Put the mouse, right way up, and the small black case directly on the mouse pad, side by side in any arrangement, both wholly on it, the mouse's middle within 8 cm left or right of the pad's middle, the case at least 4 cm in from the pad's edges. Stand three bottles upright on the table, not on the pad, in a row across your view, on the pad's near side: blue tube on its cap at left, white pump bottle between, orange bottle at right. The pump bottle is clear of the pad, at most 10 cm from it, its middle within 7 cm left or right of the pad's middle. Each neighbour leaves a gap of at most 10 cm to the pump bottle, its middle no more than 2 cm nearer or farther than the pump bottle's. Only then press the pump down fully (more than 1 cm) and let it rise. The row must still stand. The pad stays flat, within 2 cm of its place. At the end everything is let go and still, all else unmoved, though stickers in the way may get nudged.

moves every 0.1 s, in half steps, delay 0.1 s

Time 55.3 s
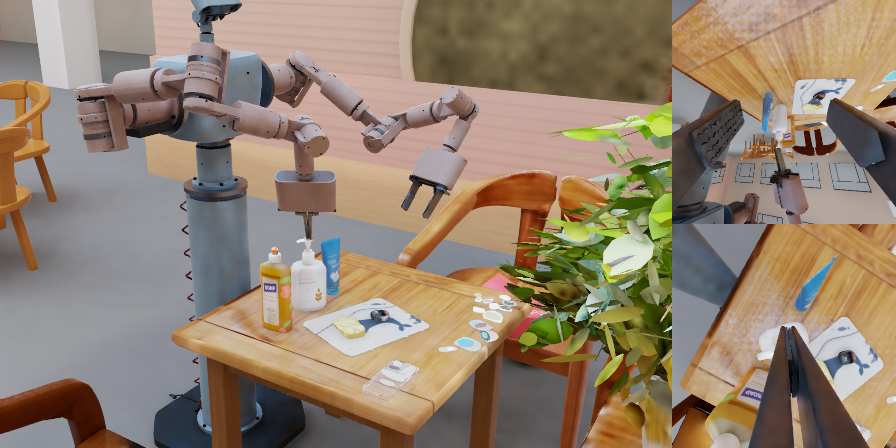C520 R484669698503594533600500493000e430567629 L558670741451580464559499419082e546622813

R488436472
R475448437500500500530e455484451
R464462411500500500530e440496432
R462470405500502500540
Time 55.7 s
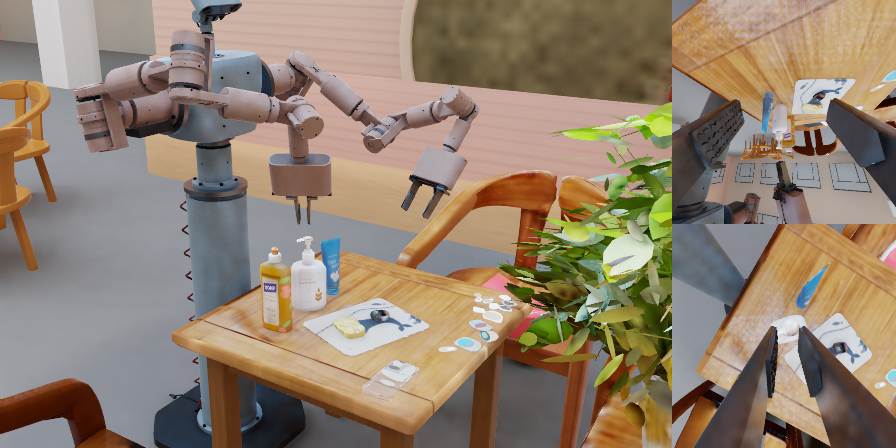C520 R480658690502594534600500494024e424561623 L558670741451580464559499419082e546622813

R464474414500502500530
R475480437500502500532
R486486461500502500523e470506474
R493494483500502500506e488510486
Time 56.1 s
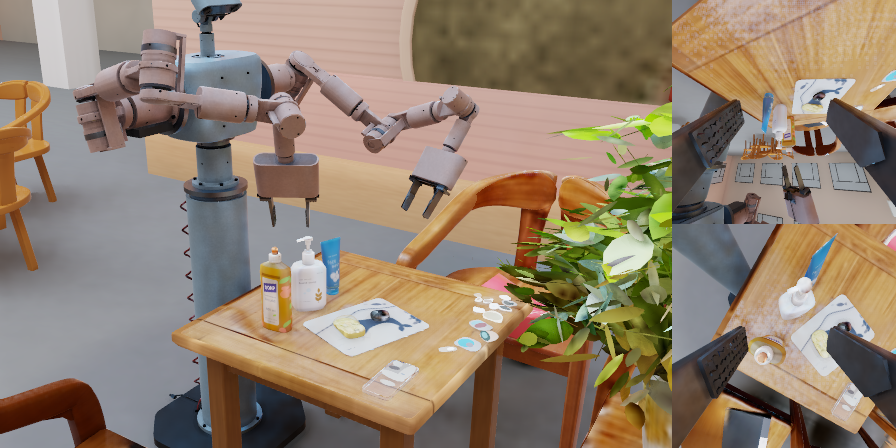C520 R474653674503594533600500494079e413560613 L558670741451580464559499419082e546622813

hold
hold
hold
hold
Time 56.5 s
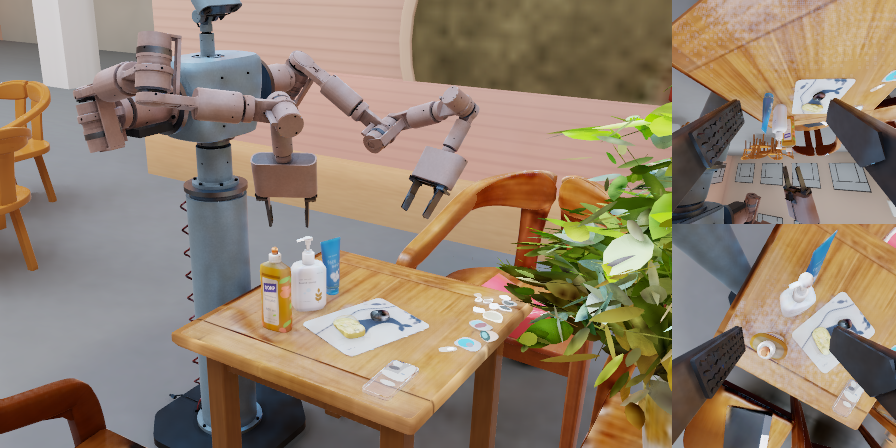C520 R473653673503594533600500493082e411561612 L558670741451580464559499419082e546622813

hold
hold
hold
hold
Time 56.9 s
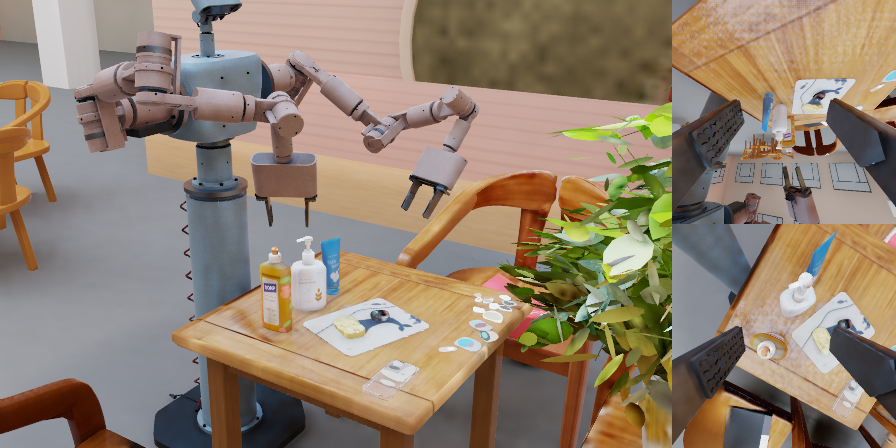C520 R473653673503594533600500493082e411561612 L558670741451580464559499419082e546622813

hold
hold
hold
hold
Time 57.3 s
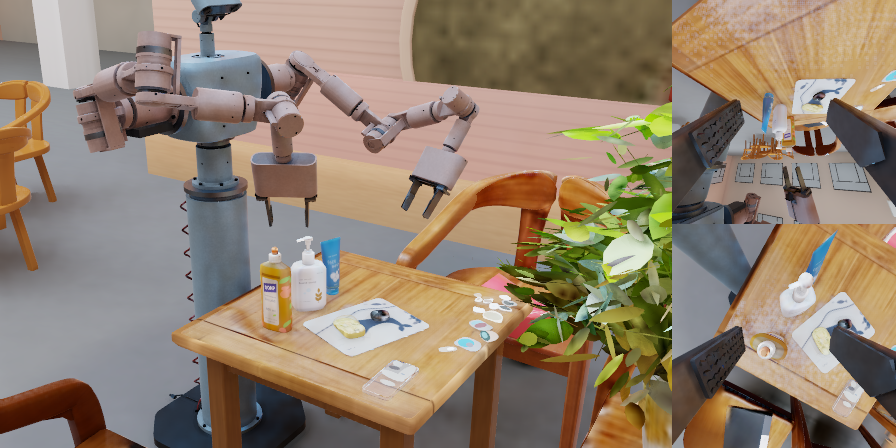C520 R473653673503594533600500493082e411561612 L558670741451580464559499419082e546622813

hold
hold
hold
hold
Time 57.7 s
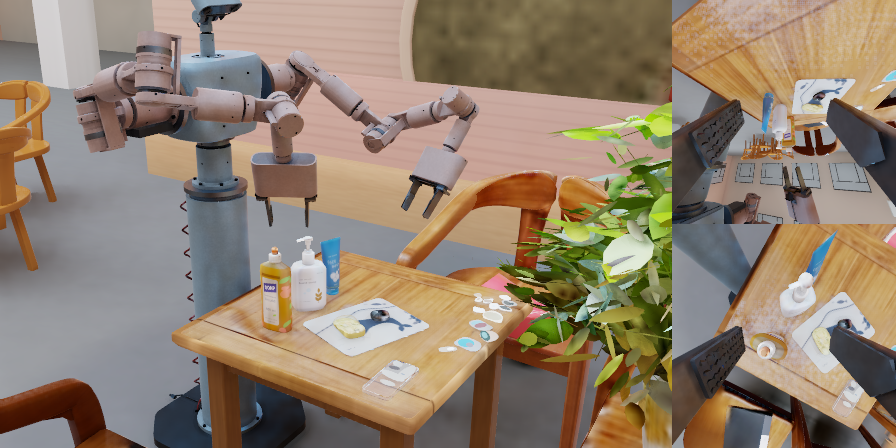C520 R473653673503594533600500493082e411561612 L558670741451580464559499419082e546622813

done
